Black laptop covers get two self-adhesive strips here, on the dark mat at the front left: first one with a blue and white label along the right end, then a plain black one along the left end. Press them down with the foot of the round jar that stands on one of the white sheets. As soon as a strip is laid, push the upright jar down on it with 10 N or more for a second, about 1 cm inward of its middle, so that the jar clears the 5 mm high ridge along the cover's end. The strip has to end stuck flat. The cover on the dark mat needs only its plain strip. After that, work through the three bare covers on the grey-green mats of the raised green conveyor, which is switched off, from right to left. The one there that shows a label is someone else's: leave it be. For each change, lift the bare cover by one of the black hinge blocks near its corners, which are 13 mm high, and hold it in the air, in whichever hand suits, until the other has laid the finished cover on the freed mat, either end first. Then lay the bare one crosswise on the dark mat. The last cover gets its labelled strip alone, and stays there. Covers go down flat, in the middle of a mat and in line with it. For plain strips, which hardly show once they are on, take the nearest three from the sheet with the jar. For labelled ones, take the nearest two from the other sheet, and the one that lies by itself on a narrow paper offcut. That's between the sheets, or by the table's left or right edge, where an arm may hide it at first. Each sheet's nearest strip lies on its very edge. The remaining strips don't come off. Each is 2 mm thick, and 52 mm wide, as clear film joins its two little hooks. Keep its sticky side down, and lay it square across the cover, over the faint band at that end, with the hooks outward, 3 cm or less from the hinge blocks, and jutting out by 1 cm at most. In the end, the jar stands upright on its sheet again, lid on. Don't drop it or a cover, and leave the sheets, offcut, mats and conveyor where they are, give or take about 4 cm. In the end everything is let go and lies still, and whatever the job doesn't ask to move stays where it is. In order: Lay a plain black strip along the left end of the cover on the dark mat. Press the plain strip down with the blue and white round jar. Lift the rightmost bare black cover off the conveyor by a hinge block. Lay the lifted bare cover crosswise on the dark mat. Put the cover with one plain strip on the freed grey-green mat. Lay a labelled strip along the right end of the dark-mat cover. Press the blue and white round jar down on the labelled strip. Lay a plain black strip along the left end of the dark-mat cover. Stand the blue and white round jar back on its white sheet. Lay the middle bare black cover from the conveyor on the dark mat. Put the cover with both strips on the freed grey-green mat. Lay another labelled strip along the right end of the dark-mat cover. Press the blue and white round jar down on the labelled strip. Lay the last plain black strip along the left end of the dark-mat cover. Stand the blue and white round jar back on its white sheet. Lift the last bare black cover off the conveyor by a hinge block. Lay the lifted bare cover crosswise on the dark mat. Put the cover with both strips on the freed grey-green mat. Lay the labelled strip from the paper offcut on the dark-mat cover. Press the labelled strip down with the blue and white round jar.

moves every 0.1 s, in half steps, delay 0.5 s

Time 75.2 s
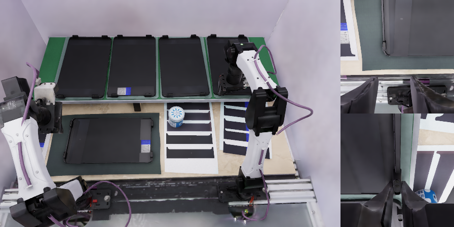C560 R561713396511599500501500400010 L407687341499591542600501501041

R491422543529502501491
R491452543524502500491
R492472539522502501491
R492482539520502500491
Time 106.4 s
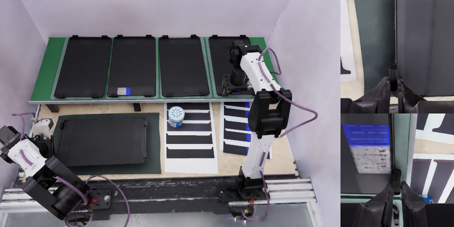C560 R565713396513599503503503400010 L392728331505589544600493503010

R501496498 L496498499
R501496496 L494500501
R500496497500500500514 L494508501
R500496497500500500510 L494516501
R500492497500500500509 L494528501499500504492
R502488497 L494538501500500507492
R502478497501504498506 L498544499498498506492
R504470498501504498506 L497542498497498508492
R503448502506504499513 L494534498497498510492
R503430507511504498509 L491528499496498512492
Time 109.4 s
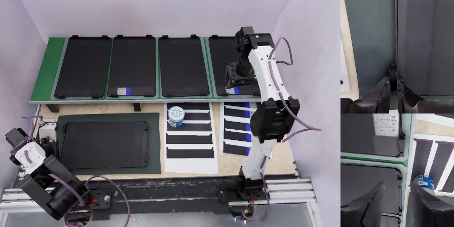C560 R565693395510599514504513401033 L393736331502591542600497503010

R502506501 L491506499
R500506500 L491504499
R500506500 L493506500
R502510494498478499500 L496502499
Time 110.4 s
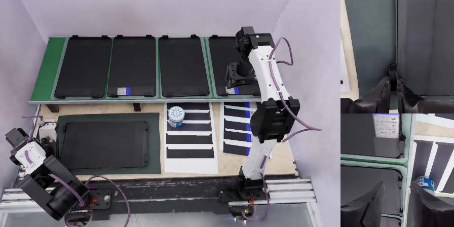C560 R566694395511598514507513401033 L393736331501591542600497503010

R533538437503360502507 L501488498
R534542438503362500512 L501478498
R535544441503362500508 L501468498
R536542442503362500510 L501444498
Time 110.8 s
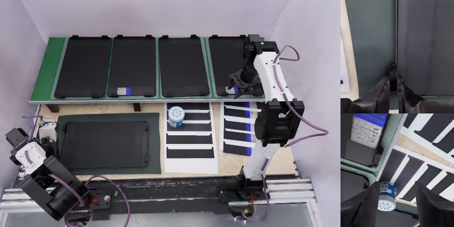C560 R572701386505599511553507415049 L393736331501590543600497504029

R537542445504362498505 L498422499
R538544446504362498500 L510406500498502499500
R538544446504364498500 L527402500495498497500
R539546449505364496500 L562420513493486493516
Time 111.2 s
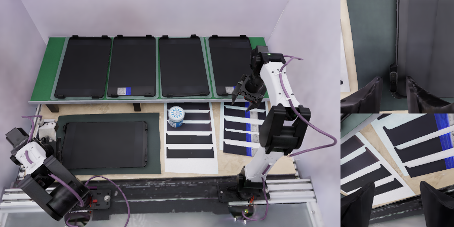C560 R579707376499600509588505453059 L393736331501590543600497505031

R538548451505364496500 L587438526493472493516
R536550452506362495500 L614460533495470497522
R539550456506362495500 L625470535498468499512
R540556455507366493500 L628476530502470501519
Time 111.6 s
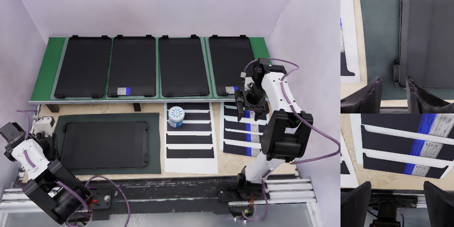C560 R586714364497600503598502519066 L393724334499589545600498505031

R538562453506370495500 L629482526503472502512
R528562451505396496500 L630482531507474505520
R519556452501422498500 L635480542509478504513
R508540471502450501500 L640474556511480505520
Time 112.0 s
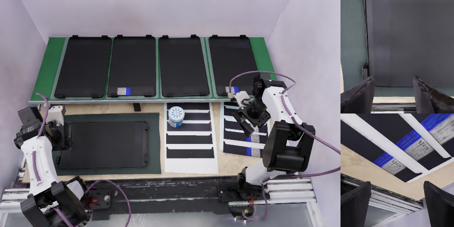C560 R591720356498600500575502566066 L408718340501589545600496506052

R502528487500468503500 L644468571514482505511
R498518499502480504500 L647466576515484506508
R494516501502486504500 L647464573515488506500
R492514497501490506500 L645464572514490508500
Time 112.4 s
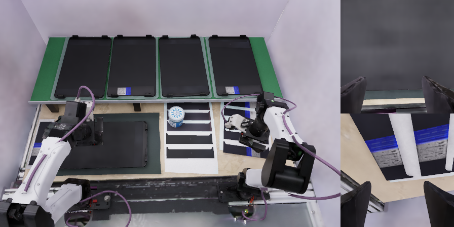C560 R597728345500600500533500594066 L435717343504590544600494504075

R491514496501492506500 L644468571512492511500
R491514496501494506500 L642470567511492513500
R489514495501494506500 L637474563510494514500
R491512496499496504500 L630484559508496513500
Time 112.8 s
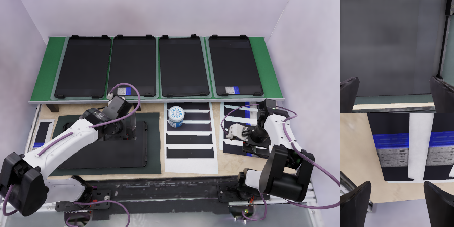C560 R599731343502600501518499598066 L464716350503590543600495502090

R491506499 L623494558509498511500
R493502503 L590502547509498511500
R494502501 L558508536508500513500
R496502499 L514498522507500515500
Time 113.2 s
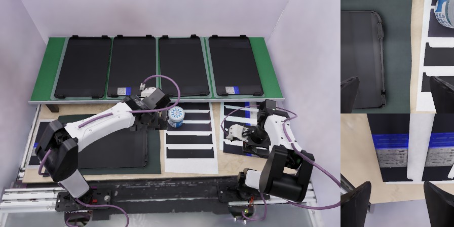C560 R599732343502600500516499599066 L493714360504589545600495502090

L490488517508498513500
L477482515508498513500
L475480514506498512500
L476480513506500512500
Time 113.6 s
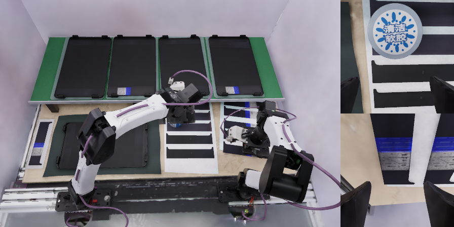C560 R598732343501600501516499599066 L514716367505588547600493501090

L478480514506500512500
L481482513507500510500
L483490510504500508500
L487498505503502507500
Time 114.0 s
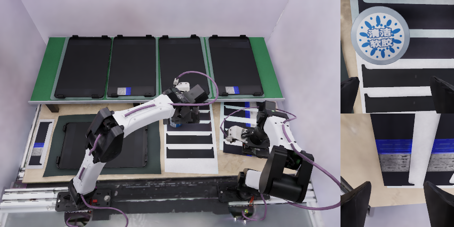C560 R598732343500600501515499599066 L517718368504588547600494502090

L492500504
L497500505
L498500503
L502500501
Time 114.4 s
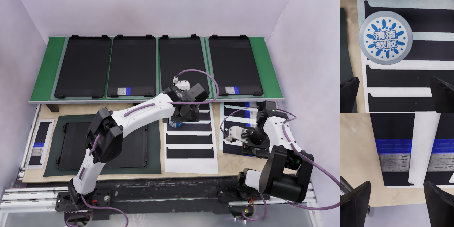C560 R598732343500600501515499599066 L515716369501587549600497503090

hold
R499504502 L502504504
R498510503503500500500 L500510507
R494520505506498499500 L500522514
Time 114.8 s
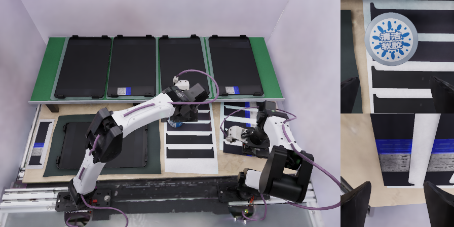C560 R598732343500600501515499599066 L514716369499587550600500501090

R491530509508498499500 L498536520
R489532512508498499500 L496550527
R491528516508500499500 L493562527
R495522514504502501500 L497562528
R496520509499502502500 L501560526
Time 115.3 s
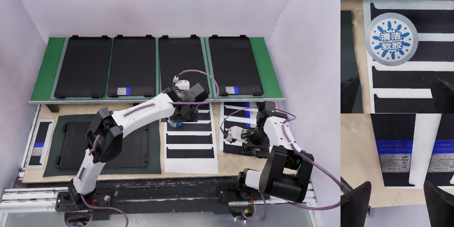C560 R598734342500600501515499599066 L514716369500587550600500501090

R496518502494502501500 L504556525
R495518497492502501500 L506552526
R495514497493502503500 L505550523
R496514495493500503500 L506548519
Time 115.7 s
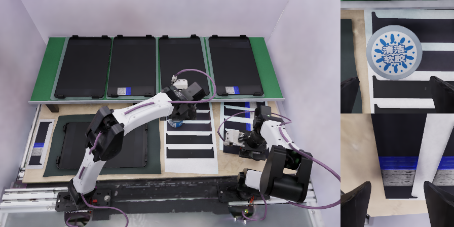C560 R596738342500600503514497599066 L513720373499586551600500502090

R495512497493500503500 L506536512495502497500
R495512497493500503500 L508526506496502495500
R495512497493500503500 L509520501496502495500
R496512495493500503500 L508518499496502495500
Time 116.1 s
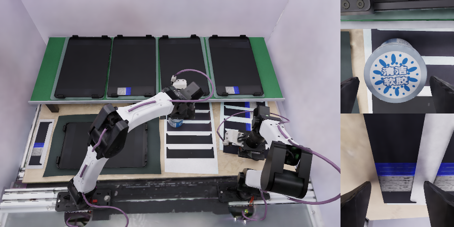C560 R596740342500600501515499599066 L512726378498586551600501502090

R495512497493500503500 L507518497495502497500
R495512497493500503500 L507518497495502497500
R495514497493500503500 L505518496495502497500
R495514497493500503495 L505518496
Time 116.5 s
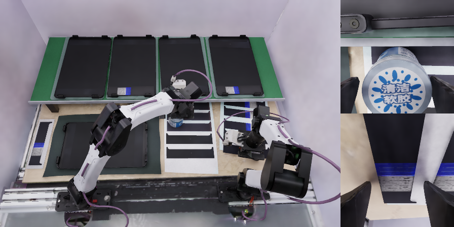C560 R596740342500600501515499599066 L512728380498586551600501502090

R496514495493500503495 L502514497
R495512494493500503500 L500510497
R494512491493500503500 L498506496
R494512491493500503500
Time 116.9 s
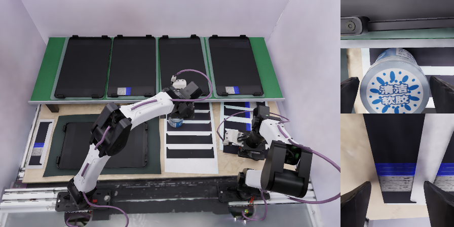C560 R596740342500600501515499599066 L513728380499586551600500501090

R494512491493500503500
R493514490493500503500
R493512490493500503500
R491514489494500505500
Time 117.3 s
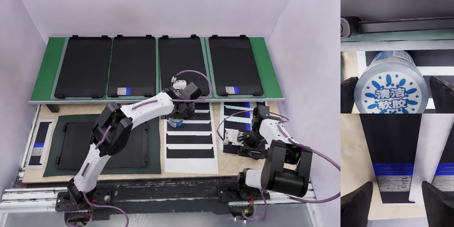C560 R596740343501600501515499599062 L513730380501587550600499501090

R489514487494500505500
R489514487495500507500
R488514486495500507500
R488514486495500507495
R488514486495500507495
R488514486494500505490
R488514486494500505490
R487512483493500507490
R488512482493500507490
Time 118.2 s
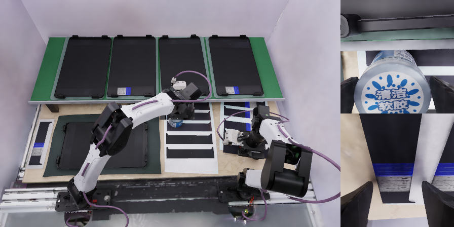C560 R596740343501600501515498599061 L513731380500587549600499501090

R488512482493500507495
R487512481493500507495
R487512481493500507495
R487512481493500507505
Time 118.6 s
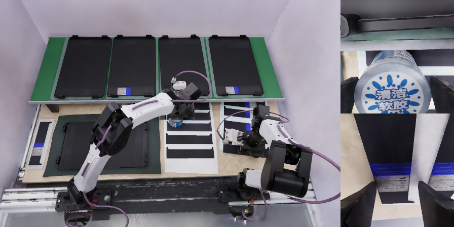C560 R597740344501600503515497599052 L513731380500587549600499501090

R488512482493500507500
R489510485494500505500
R491506489495500504500
R493502493498500503500
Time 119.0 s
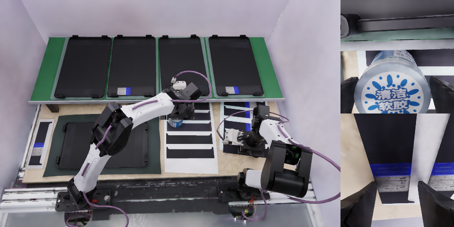C560 R597740344501600503515497599052 L513731380500587549600499501090

R497494498502500501500
R498486503507500500500
R499478509513500499500
R500470514517500497500
R502470514517500497500
R502476511512500497500
R501484506507500497500
R502492501
R500494500
R500494500
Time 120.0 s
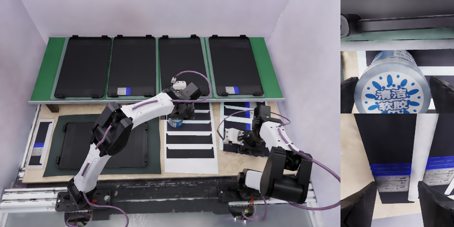C560 R596738345501600510514490598052 L513731380500587549600499501090

R502492501
R500492503
R502494504
R502494504
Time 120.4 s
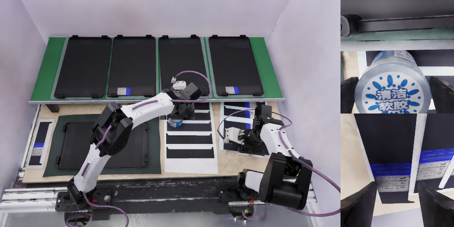C560 R597736346502599513514487598052 L513731380500587549600499501090

R502496504
R502496504
R504496505
R502496504
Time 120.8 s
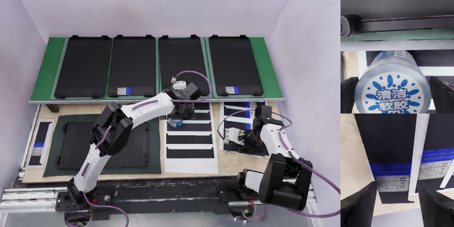C560 R596736346502599513514487598052 L513731380500587549600499501090

R502496504
R500488500497500500500 L502498501500498500495
R499478494492500501500 L502498501500500500495
R498466489485500504500 L500498503500500500490
R496462482478500504500 L502498504501500498490
R496472478478500504500 L503498502501500498490
R496486475479500505500 L503498502501500498490
R497498476483500503500 L503494502501500498490
R497502483489500502500 L503492502501500498490
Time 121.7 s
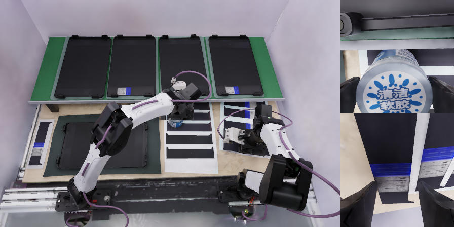C560 R596733345501599511514489598052 L513731379500587549600500501084

R500502493492500501500 L502474497500500500490
R501502496 L500458493500500500490
R485496497494514501500 L490434486500500500495
R470492498496528502500 L485410487502500497495
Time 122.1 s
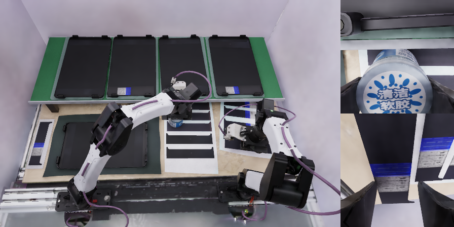C560 R596729345500600506514494599052 L513731379500587549600500501071

R427480502497552500500 L458402483506502492495
R393474505499574502500 L435400481511504488505
R358476499500582503500 L393428470510506490500
R341482492499586504500 L362460463506506492500
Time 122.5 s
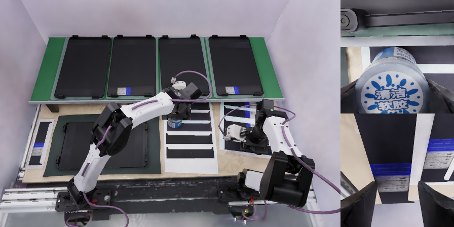C560 R595729343500600502515498599052 L511730378498588547600502501067

R331492478499586504500 L349490461503508495500
R328498473499584504500 L350502459501510496500
R328500473499584504500 L358504458501514496500
R326500482500582503500 L363500458501518496500
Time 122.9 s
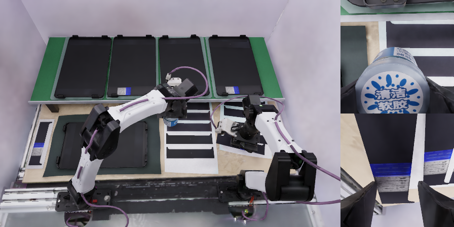C560 R584726345500600502530498595052 L504718374499587549600501500067

R325500490500580503500 L364502457501520496500
R323500497500578503500 L363504454501522496500
R326500496502576501500 L364508457501524496500
R327500497502576501500 L365510458501524496500
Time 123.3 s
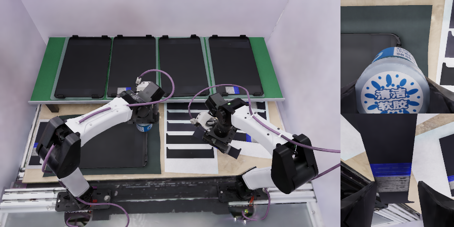C560 R558724342500600500555500583052 L476716365497587548600502502067

R330498494501574498500 L377510466501514496500
R337500491498574496500 L386512470501506498500
R341502489497572493500 L425514481500506497500
R346506488497570493500 L458514490498510496500
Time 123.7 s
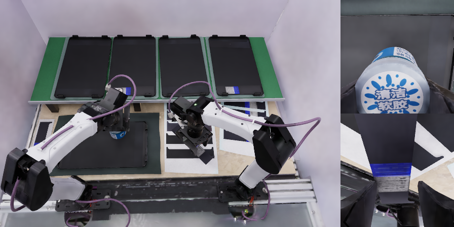C560 R528724339501600499580500560052 L446715356498587549600501501067

R354512491499560494500 L493514500497514493500
R361520492500550497500 L511512505497516493500
R395520496498536499500 L515512506499514492500
R424520500500524500500 L514512505499510494500
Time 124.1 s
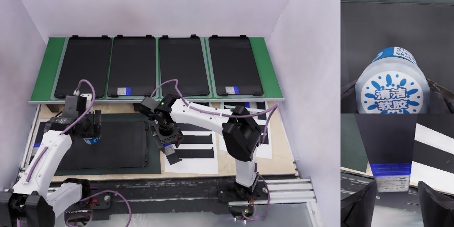C560 R502724339500600500593500537052 L425714351495586551600502507067

R467512498500516497500 L513510507499508494500
R490504500500510497500 L513510507499506494500
R501500498500506497500 L511508508499506494500
R502502497 L509508509501504496500
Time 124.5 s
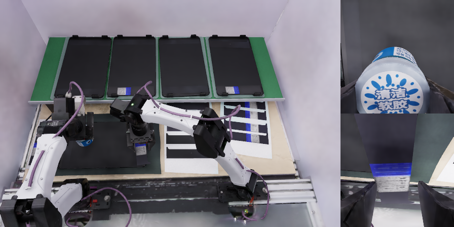C560 R476725338498600500599502512052 L421715349495586550600502505067

L506506509
L503500510
L501496508
L498496506
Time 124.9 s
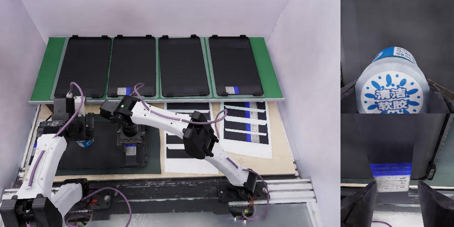C560 R469727338498600500600502504052 L421715349497587550600501503067

L498496503
hold
hold
hold
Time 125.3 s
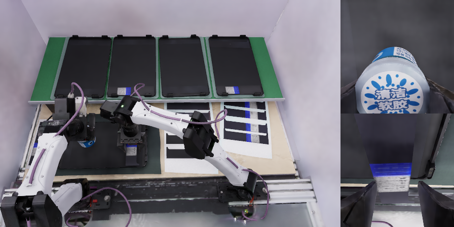C560 R469727338499600500600501503052 L422717349500587549600500502067

hold
R501506506
R501510508
R503518517503500502500
R504526522504502505500
R509536526504502505500
R507536527504502505500
R503522530504502508500
R500514527504502508500
R503514520502500504500
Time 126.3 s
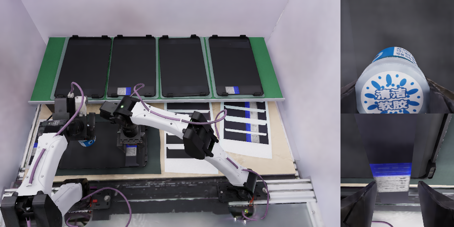C560 R469728338499600500600501503052 L422716350500587550600500502067

R508516513502498501500
R509518511500498500500
R513522509500498497500
R514520508
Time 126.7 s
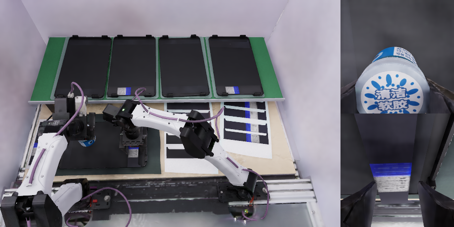C560 R470736340500600500600500501052 L422716350500587550600500502067

R514522508
R514520508
R514518508
R513516509
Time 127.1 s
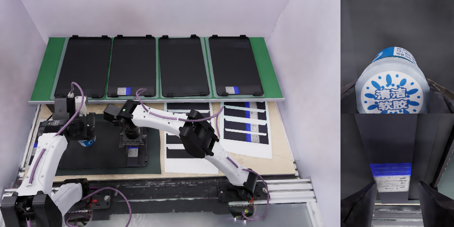C560 R470737340499600500600501501052 L422716350500587550600500502067

R513516509
R514516508
R511512508
R511512508
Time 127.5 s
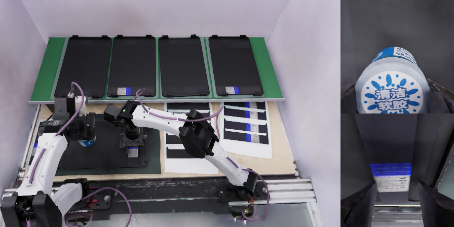C560 R470737340499600500600501501052 L422716350500587550600500502067

R511512508
R511512508
R510512507
R511512508
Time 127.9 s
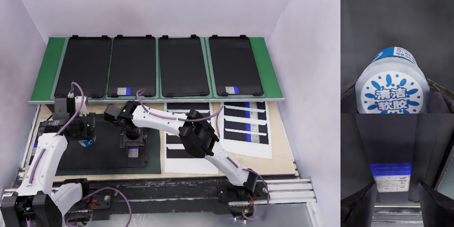C560 R470738340499600500600501501052 L422716350500587550600500502067

R510512507
R511510508
R511512508
R510510507
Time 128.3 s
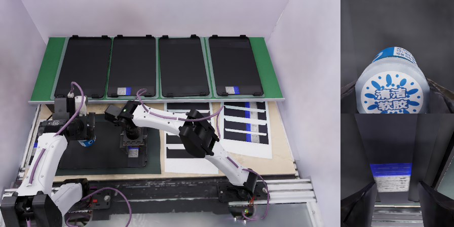C560 R470738340498600499600502501052 L422716350500587550600500502067

R511510508
R509508504502500494508 L500500500500500500490
R508504503
R506502502502500494514
R504498501502500494511
R503496502502500494508
R506496502500500493500
R507486500502500494500
R507478500
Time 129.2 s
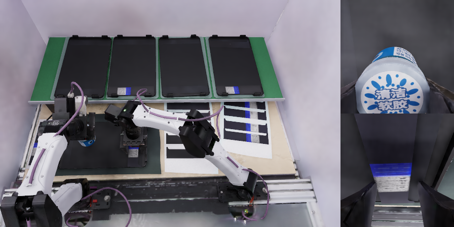C560 R470738340498600499600502502053 L422716350500587550600500502067

R507456500
R504436501
R504410501
R514398498
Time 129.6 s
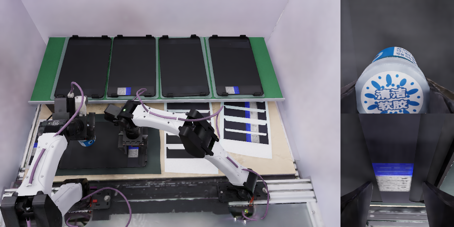C560 R469738340498600499600502502063 L422716350500587550600500502067

R545406503507498500500
R569410510514496505500 L502500501
R612404511520496507491 L519498501500492500490
R636392516525494513491 L538498502500484500490
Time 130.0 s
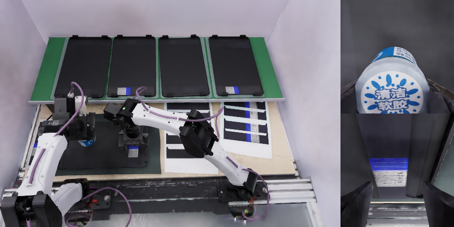C560 R470734341500600500600500502063 L422716350500587550600500502067

R652390518528494515488 L584496506502478497490
R659400518530494514494 L622496508503472495490
R663416513526492509491 L654498512505476493490
R666426508523490506494 L667502514503480495490
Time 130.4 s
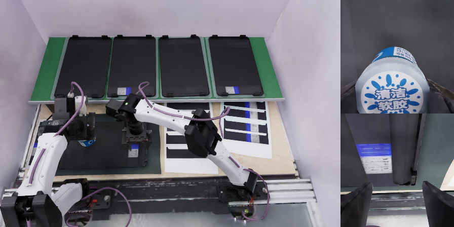C560 R481727341506600501600494503060 L422716350499587550600500502067

R667430506521486505492 L652516510502488497490
R670432503522484503500 L635526508501496498490
R668432502522482503500 L586540507503494500490
R670434499520478502500 L550546509507494500490
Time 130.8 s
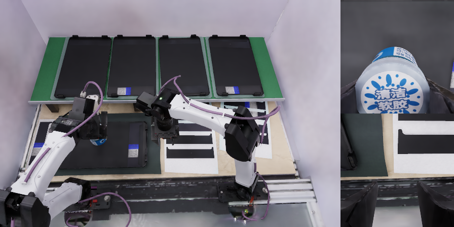C560 R509714342503599511600496503048 L441715351501586551600498502067

R666438501520476502500 L521546512508490499490
R661442505519472501500 L505548511510492500490
R649444505518470503500 L495554504504494505490
R639446508518470506500 L490554497500496507490
